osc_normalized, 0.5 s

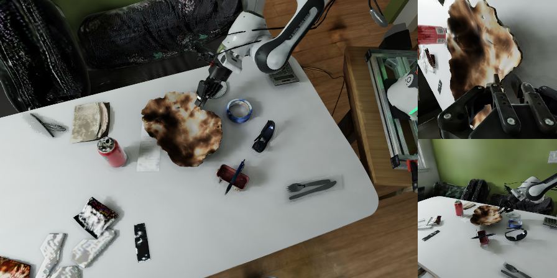R 746 55 60, 49 51 -71, -46 -54 -71, 26. Camera 674 623 881, 3 -46 -89, -100 -7 0

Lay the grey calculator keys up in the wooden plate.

[-0.410, -0.175, 0.086, -0.422, 0.009, 0.235, 0.37]
